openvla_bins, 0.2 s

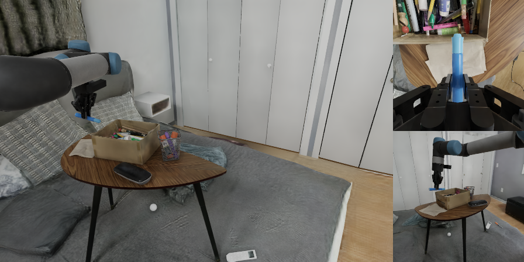R -475 -73 1133, -12 86 49, -32 44 -84, 16. Camera 566, -1 -91 -40

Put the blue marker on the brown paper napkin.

120 132 130 126 128 126 0
